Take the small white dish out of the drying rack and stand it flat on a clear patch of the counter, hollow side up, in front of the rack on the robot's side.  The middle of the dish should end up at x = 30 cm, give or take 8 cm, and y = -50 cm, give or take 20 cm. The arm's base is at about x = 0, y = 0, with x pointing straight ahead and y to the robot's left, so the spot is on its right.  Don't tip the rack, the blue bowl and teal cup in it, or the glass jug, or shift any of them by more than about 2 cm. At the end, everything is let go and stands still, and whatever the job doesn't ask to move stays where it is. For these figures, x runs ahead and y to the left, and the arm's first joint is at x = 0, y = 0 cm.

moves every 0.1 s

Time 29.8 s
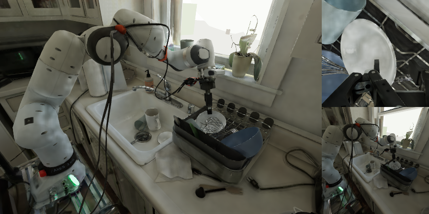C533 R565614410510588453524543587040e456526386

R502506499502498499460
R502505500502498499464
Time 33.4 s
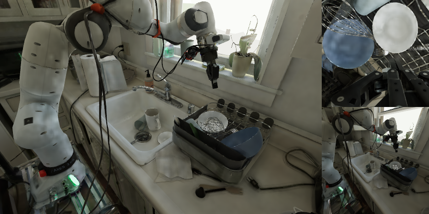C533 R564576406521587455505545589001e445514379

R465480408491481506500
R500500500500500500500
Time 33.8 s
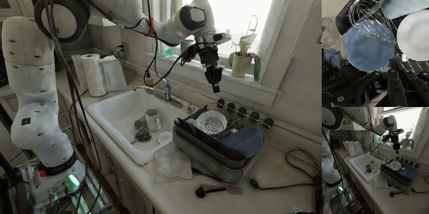C533 R561574392523585454496548587001e437507372

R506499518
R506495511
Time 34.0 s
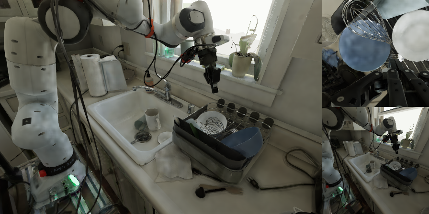C533 R561576394523586454496548587001e438507373

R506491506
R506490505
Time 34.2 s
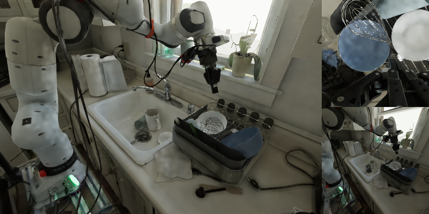C533 R561576395523586454496548587001e438508373

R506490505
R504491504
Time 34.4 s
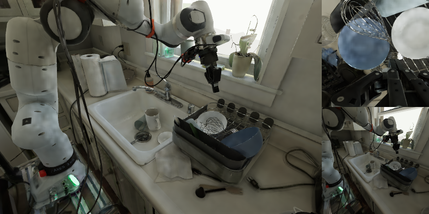C533 R562575395524585454497548588001e439508373

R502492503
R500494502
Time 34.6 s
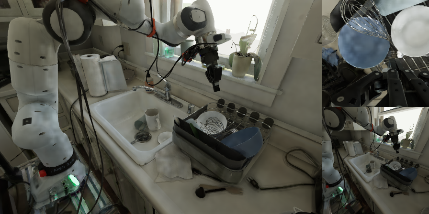C533 R563574396523586454498548588001e440509374

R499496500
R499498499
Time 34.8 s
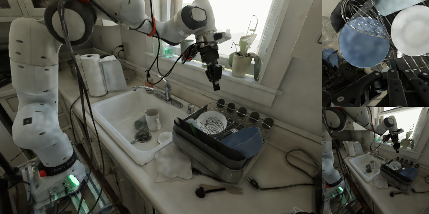C533 R563574396523586454498548588001e440509375

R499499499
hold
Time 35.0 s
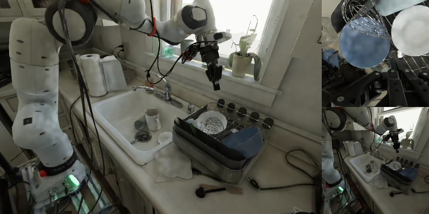C533 R563574396523586453499548588001e440509375

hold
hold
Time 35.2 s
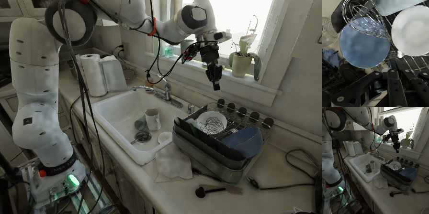C533 R563574396522586453499548588001e440509375

R499509506501502500514
R499519512502505499507
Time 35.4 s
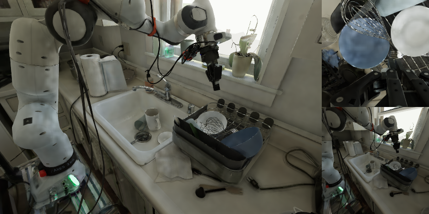C533 R563574397522586454499548588007e440509375

R500532522503509499517
R502542529504511498509
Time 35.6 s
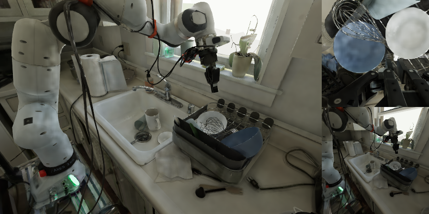C533 R562579400520587454503546589014e442511376

R504547534505512498522
R506548535505513497514
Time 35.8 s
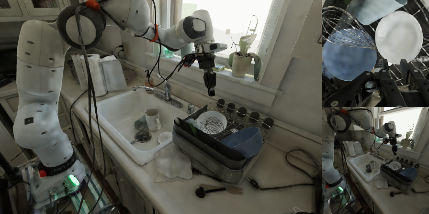C533 R561586405517587455509544589024e445513379

R509548534505513497524
R510549533505513496517
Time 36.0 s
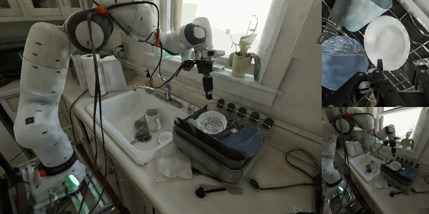C533 R561594410514588455516543589040e447517382

R513550519505510496511
R515552505504507496500
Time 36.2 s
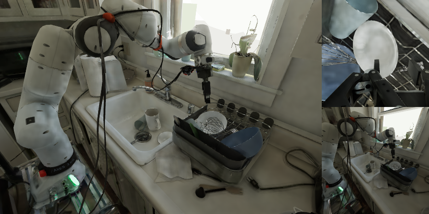C533 R562602413512589455521542589046e450520384

R515544493503503497500
R513537488503501497500
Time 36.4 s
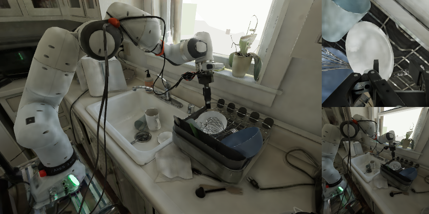C533 R564609412512589455523541588047e453522385

R510528488503500498500
R506522489503500498500
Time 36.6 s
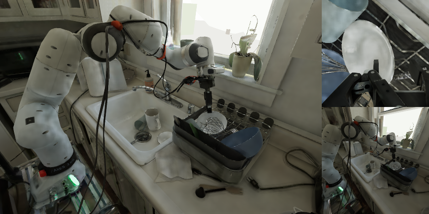C533 R565613410512589455523541588047e454524385

R504514493503500498460
R502509497503500498460
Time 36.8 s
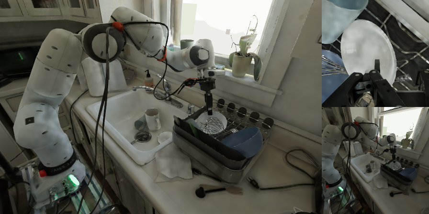C533 R565614409512589455524541588039e454524385

R501505499503499498460
R501504500503499498466
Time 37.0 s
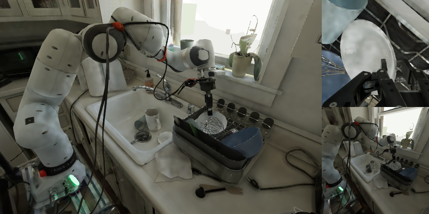C533 R566615409512589455524541588021e454524385

R500504499503499498475
R500504499503499498484
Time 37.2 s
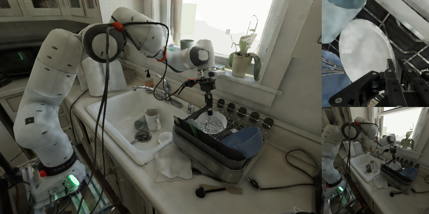C533 R566615409513589456524540588006e454524385

R499503498502500499493
R498502498502500499495
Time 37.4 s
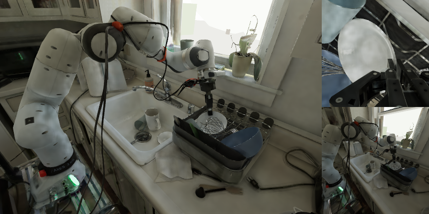C533 R566615409513589457524540589005e454523384

R498502499501500500495
R498502499501500500495
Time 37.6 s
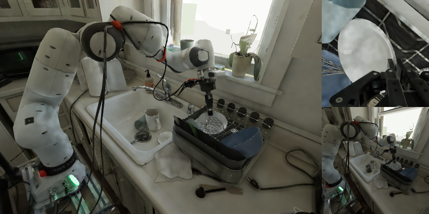C533 R566615409514589457524539589005e454523384

R498503500
R498503500
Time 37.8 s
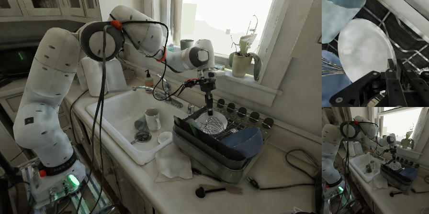C533 R566615409514590458524538589005e454523384

R498503500
R498503500
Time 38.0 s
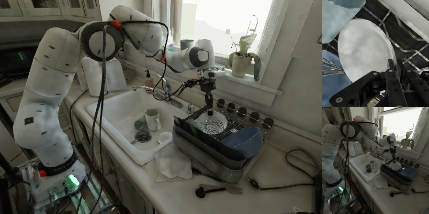C533 R566615409514590458524538589005e454522384

R498503500
R498503500
R498503500
R498503500
R498503500
R498503500
R498503500
R498503500
R498503500
R498503500
R498503500
R498503500
R498503500
R499495505
R500488509
R501471515499499501495
R502454521
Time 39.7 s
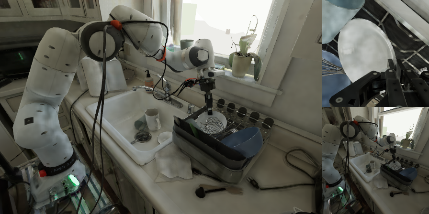C533 R566614410514590458524538590005e453522384

R502429519497496501495
R501408513496493501495
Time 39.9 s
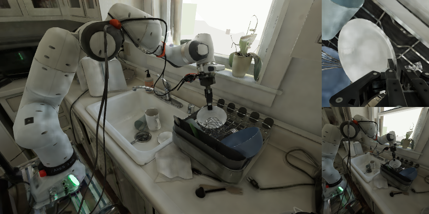C533 R566607413515590458523538590005e453522384

R497398500495489502495
R493394489494486503495
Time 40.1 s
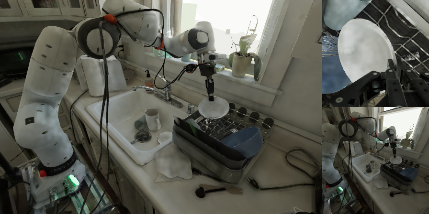C533 R566594414516589458519539590005e450520383

R486410463492483504495
R481427441490480504495
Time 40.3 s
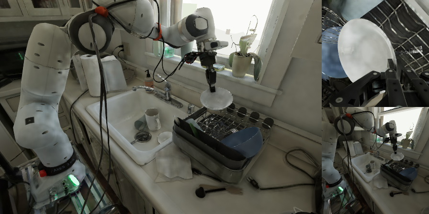C533 R564582410519589458511541591005e447515381

R477453420489479504495
R472473406489479504495
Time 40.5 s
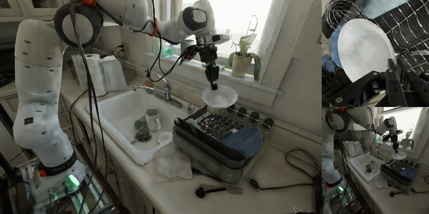C533 R562576399520587455502545589005e441510376

R471486402491478503495
R468492401491477503495
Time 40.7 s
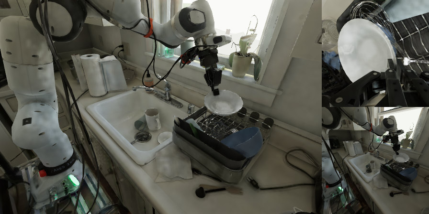C533 R559576385523586454494549587005e434505370

R466494402492477503495
R466493403492476503495
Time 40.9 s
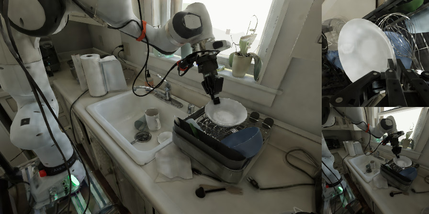C533 R555577370525584453484552584005e426501363

R467492404492476503495
R469491405493476502495
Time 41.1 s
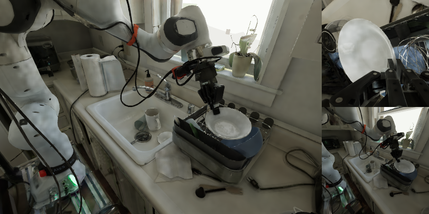C533 R551578355529583453475554580005e419498358

R471491406493477502495
R472492406493477502495
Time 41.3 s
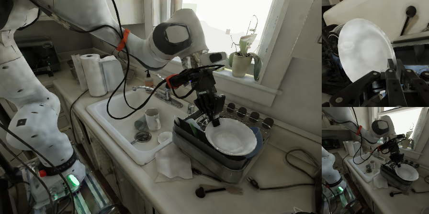C533 R547579341532583453466556576005e411497353

R475504410492477502495
R477515413492477502495
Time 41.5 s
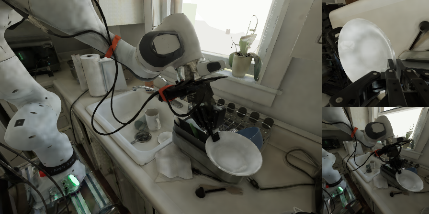C533 R542582327535582454458557570005e406497349

R483532429493480501495
R488544444494482501495
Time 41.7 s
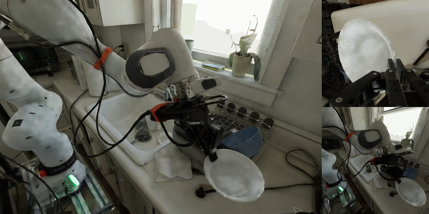C533 R539589316539581456452559565005e403497347

R495540464494486501495
R502532476495489501495
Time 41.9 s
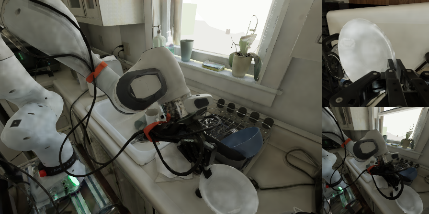C533 R535598312540581457447559562005e404497346

R509513484495493500495
R513499487496496499495
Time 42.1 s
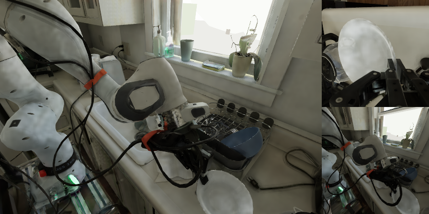C533 R534602311541581458445558560005e406497347

R515489487496497498495
R515485487496498498495
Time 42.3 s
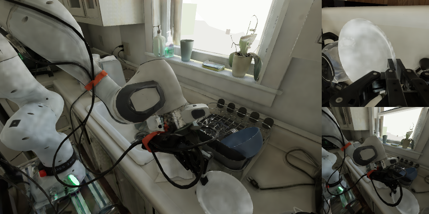C533 R534603312541581459444558559005e407497347

R514484486496499498495
R514484486496499498495
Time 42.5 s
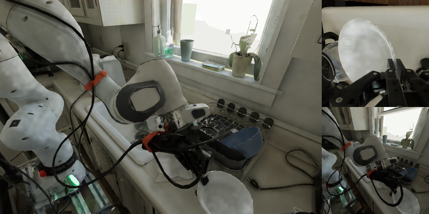C533 R535602311541581458444559559005e407497347

R513486487497499498495
R511490491498499499495
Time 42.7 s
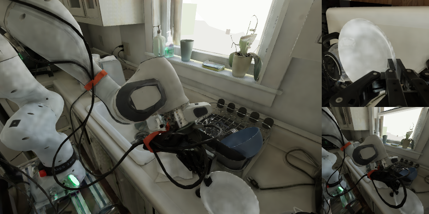C533 R536600309543580457445560558005e407497346

R508495495
R505499499
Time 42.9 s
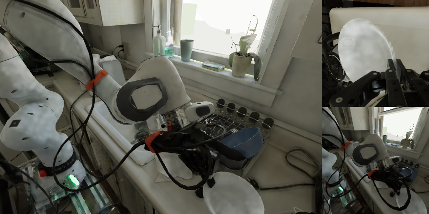C533 R538599308543579456445561557005e408497346

R502501502
R500502503
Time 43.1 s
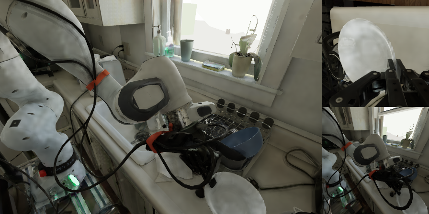C533 R538599308543579456445561557005e408497346

R499501502
hold
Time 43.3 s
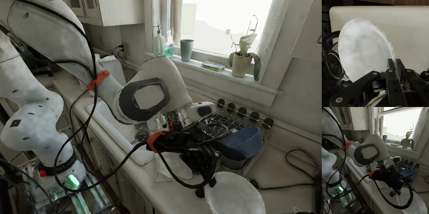C533 R538599308543579456444561556005e408497347

hold
hold
hold
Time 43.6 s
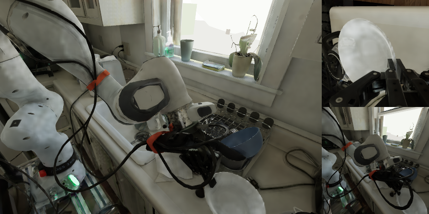C533 R538599308543579456444561556005e408497346

hold
hold
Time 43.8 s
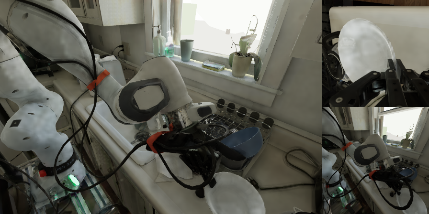C533 R538599308543579457444561557005e408497346

hold
hold
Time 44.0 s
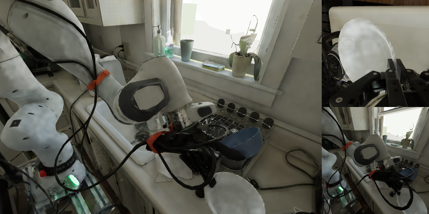C533 R538599308543579457444561557005e409497346

hold
R499513501
R499527501
R499551501499500499495
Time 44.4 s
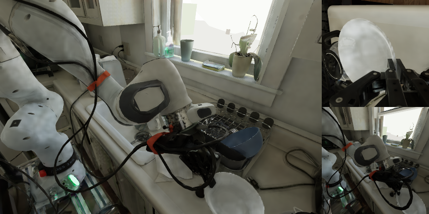C533 R538602309543579457444561556005e410497347

R499571499
R499583498
